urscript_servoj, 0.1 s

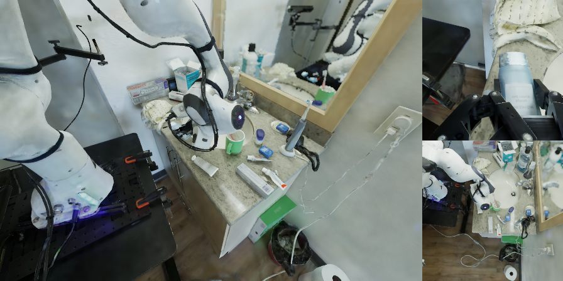R joints -6 20 -5 -138 51 112 18, 368 96 56, -28 77 -58, 94 33 -1, 48. Camera 209 -441 518, 37 61 -70, 86 -50 1
servoj([-0.1064, 0.3522, -0.0841, -2.4060, 0.8829, 1.9560, 0.3228])
rq_move(118)

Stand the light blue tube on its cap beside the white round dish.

servoj([-0.1098, 0.3380, -0.0872, -2.4054, 0.8629, 1.9425, 0.3389])
rq_move(232)
